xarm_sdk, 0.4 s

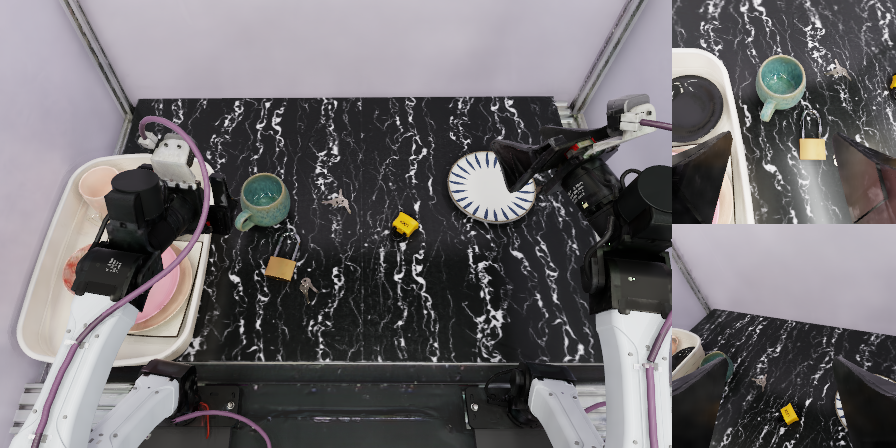R 286 -242 423, 90 43 10, 44 -88 -19, 87. L 284 240 276, 88 -24 -41, -22 -97 9, 86. Camera -176 11 962, 51 2 -86, 1 -100 -2
right.set_servo_cartesian([286.0, -241.5, 423.2, -62.7, -77.8, -91.4])
right.set_gripper_position(850)
left.set_servo_cartesian([284.2, 240.5, 276.2, 167.5, -65.1, -1.6])
left.set_gripper_position(841)

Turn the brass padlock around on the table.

left.set_servo_cartesian([289.5, 183.7, 157.3, 173.5, -41.1, -6.9])
left.set_gripper_position(706)
